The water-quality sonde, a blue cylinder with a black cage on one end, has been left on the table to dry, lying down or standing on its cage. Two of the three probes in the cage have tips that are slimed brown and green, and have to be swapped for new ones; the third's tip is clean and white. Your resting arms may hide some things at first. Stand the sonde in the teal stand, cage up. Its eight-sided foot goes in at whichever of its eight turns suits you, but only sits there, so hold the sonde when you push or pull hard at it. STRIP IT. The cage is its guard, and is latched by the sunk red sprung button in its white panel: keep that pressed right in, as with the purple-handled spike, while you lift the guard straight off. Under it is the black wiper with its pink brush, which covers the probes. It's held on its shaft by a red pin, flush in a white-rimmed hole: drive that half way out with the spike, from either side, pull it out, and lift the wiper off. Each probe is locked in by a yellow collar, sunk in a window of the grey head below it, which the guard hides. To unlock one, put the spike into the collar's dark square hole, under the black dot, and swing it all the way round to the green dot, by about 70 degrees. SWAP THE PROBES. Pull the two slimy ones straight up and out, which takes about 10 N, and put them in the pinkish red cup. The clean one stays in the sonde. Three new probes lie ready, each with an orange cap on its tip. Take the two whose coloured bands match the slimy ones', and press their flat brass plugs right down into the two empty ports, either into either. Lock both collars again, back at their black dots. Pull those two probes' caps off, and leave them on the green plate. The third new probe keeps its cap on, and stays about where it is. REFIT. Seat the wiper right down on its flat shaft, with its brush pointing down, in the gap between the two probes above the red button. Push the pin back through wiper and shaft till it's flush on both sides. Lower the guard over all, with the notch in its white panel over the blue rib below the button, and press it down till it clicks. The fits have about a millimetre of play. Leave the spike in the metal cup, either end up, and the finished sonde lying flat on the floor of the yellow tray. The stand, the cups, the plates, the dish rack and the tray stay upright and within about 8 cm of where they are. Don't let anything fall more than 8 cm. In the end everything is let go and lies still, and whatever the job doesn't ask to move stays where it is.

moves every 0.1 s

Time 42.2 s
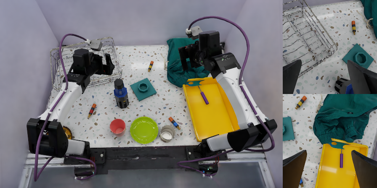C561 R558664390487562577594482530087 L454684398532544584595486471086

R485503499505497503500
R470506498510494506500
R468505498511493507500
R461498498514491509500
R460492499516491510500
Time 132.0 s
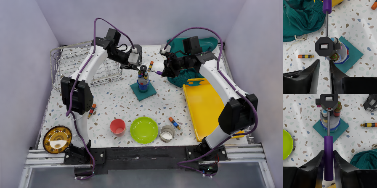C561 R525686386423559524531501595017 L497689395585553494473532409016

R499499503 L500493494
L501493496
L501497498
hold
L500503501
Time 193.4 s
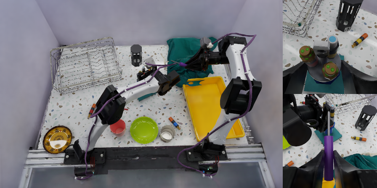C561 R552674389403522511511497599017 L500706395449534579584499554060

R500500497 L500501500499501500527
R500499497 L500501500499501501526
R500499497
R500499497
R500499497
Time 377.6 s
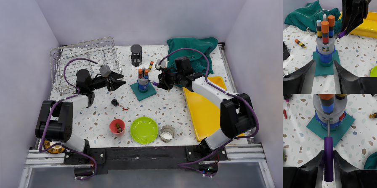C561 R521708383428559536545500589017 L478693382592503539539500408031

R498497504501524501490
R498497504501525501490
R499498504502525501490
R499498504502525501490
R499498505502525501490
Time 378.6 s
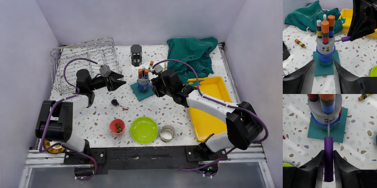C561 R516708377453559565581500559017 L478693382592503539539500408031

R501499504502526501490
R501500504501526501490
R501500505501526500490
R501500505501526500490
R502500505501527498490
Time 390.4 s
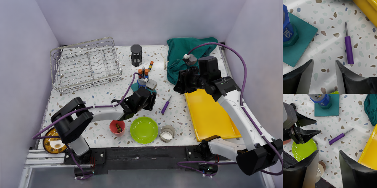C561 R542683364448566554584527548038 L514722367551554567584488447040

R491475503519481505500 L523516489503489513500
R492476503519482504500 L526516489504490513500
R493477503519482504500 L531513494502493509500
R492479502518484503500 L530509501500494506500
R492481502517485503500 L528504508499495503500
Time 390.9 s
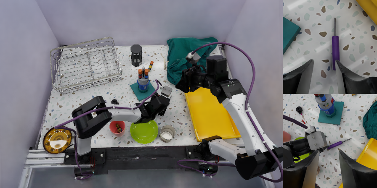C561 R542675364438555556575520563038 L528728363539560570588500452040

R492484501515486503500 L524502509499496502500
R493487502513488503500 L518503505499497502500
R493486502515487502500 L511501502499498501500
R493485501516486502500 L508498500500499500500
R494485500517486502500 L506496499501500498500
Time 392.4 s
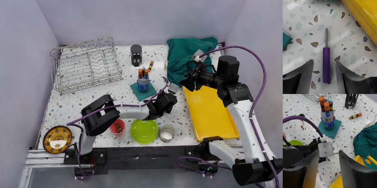C561 R543666365427538556562502579038 L535728366538560571588500453040

R495499501504495501500
R496498501503497501500
R498497500503498501500
hold
hold
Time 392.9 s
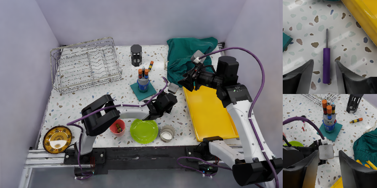C561 R542666365424535555558499581038 L535728366537559571589500454040

hold
hold
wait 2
L504507500500501499500
L507513501501502498500
L509516501501503497500
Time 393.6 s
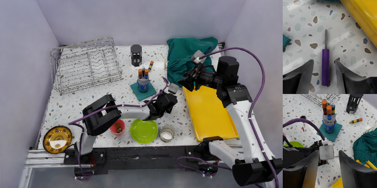C561 R542666365424535555558499581038 L536730367538558572589499454040

L505517499500503499500
L501515497
L497515496
L495517495499502502500
L492520494498502504500
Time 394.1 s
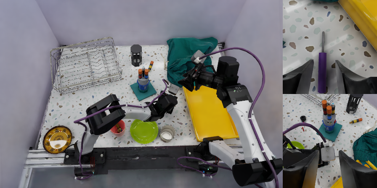C561 R542666365424535555558499581038 L538732367540556572589497454040

L492520494498502505500
L491519494498502505500
L492516494498502504500
L492513494498502503500
L493512494498502503500
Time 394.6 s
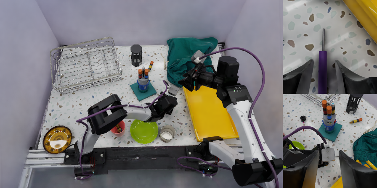C561 R542666365424535555558499581038 L537735367539558572589498454040

L493511494498502503500
L493510494498502503500
L493511494498502503500
L494509495498502503500
L497505497
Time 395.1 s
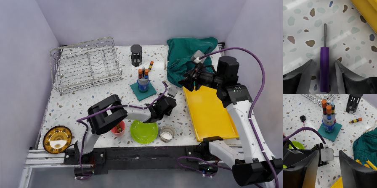C561 R542666365424535555559499581038 L536737366538559571588499453040

L499502498
hold
hold
hold
hold
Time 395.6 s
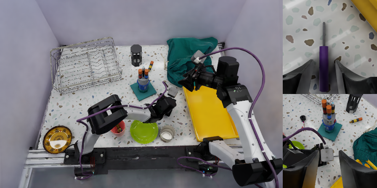C561 R542666365424535555559499581038 L536738366539560570588499452040

hold
L499500500500500500460
L499500500500500500460
L499500500500500500473
L499500501500500500484
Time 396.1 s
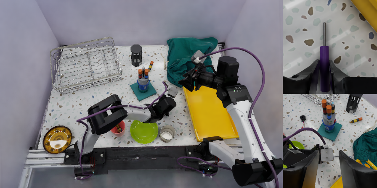C561 R542666365424535555559499581038 L536738366539560570588499452017

L499500501500500500484
L499500500500500500484
L492487498500500504490
L485475496500500507490
L472469492501501510490
L463464490504501510490
L461463491506501509490
L459467490506501509490
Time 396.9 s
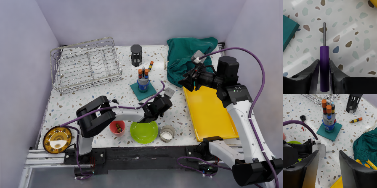C561 R542666365424535555559500581038 L525731361534564569586509449017

L459471490506501510490
L458475489506501510490
L458475488506502510490
L458474488506502510490
L461474489506502509490
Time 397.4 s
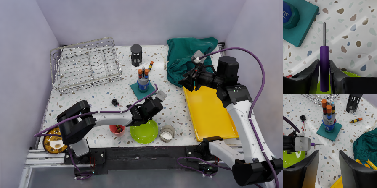C561 R542666365424535555559500581038 L509725355529566570582521447017

L459470494505503507490
L456467499505504505490
L455463512503503498490
L457460523502502491490
L466465530502499489490
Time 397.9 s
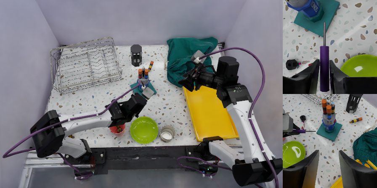C561 R542666365424535555559500581038 L492713357530563572581523446017

L478474526501500491490
L490482520501501493490
L495487517501502494490
L496484516502501494490
L500483512503501494490
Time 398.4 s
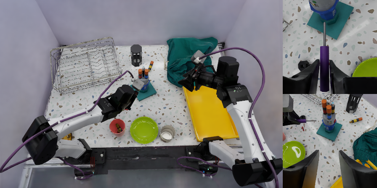C561 R542666365424535555559500581038 L485710363532562571583519447017

L503485512504500494490
L506488512504499495490
L506490514504498495490
L505493515503497496490
L505495516503497497490
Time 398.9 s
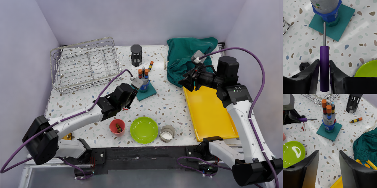C561 R542666365424535555559500581038 L485709365532561572583518447017

L505496517503497497490
L506492515503497496490
L506489514504498496490
L507486512504498495490
L507485511504498495490
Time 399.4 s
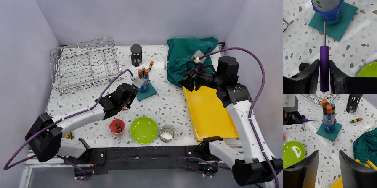C561 R542666365424535555559500581038 L485712366531563571583519448017

L506485511504498495490
L506486511504498495490
L506486511504498496490
L506487509503499496490
L505490506503499497490
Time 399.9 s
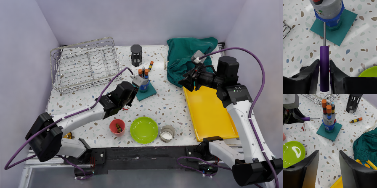C561 R542666365424535555559500581038 L486710368532560573584518449017

L502495503
hold
L498501499
L498501499
L498501499
L498502499
L499502498
L499502498
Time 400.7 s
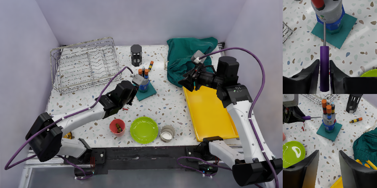C561 R542666365424535555559500581038 L487708369532558575585517450017

L499502498
L499502498
L499502498
L499502498
L499502498
L499502498
L499502498
L499502498
L499502499499497501490
L499503499499494500490
L501503502499494501490
L504503503499496501490
L506504503
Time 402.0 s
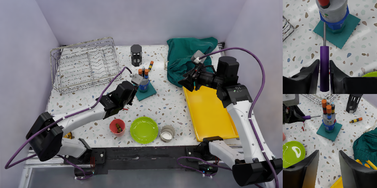C561 R542666365424535555559500581038 L486709370528559576588517455017

L506502503
L506498503
L506496503
L506496503
L505496503
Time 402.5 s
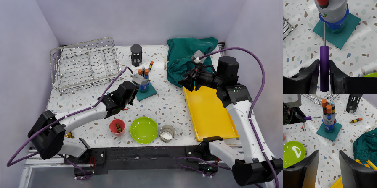C561 R542666365424535555559500581038 L487710370527559576588517455017

L503497502
hold
hold
hold
hold
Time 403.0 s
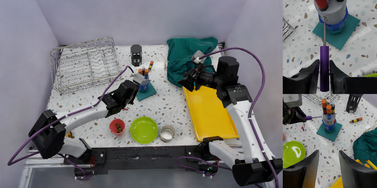C561 R542666365424535555559500581038 L487709370527559576588517455017

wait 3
L502500500
L503500500
L502500500
hold
hold
